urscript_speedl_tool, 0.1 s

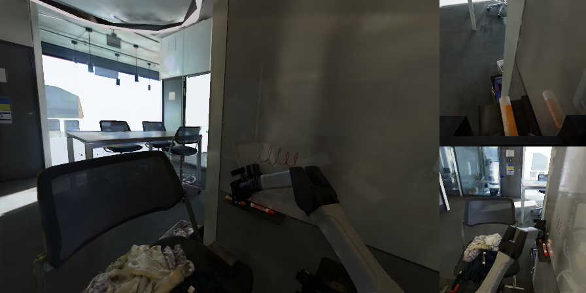R 108 411 869, -48 50 72, 79 -12 60, 35. Camera 537, 1 15 99, 100 -5 0

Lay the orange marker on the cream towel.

speedl(in_tool([0.000, 0.000, 0.000, 0.00, 0.00, 0.00]), a=5)
rq_move(132)
